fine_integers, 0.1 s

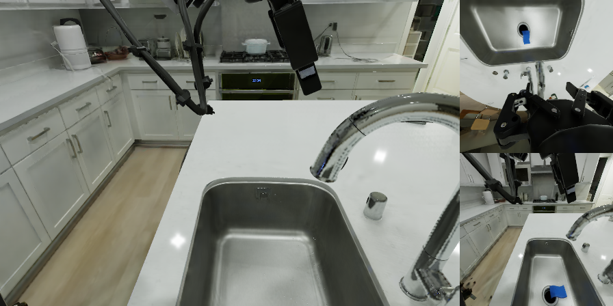R 584 -387 412, 34 -29 -90, 83 53 15, 88. Camera 243 -509 498, 70 52 -50, 59 -81 -2
58446,-38693,41171,13295,23331,-1150,8820

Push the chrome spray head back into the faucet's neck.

58351,-38632,40354,13361,23447,-1127,8790
